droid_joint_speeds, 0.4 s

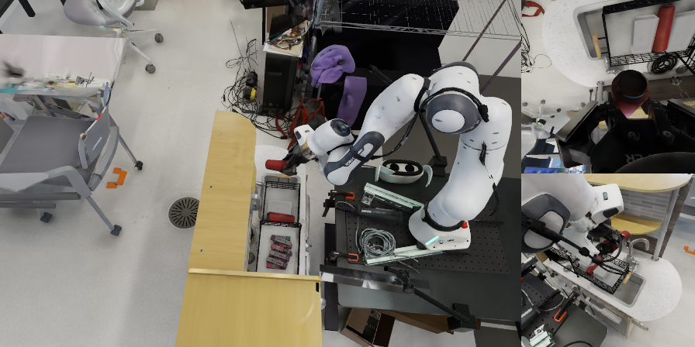R joints -33 20 15 -141 -4 190 -9, 572 -156 279, 49 -5 -87, 11 99 0, 48. Camera 572 594 1469, 6 -51 -86, -99 -12 0

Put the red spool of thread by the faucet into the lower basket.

[0.13, 0.58, -0.18, 0.21, -0.07, 0.22, -0.21, 0.91]
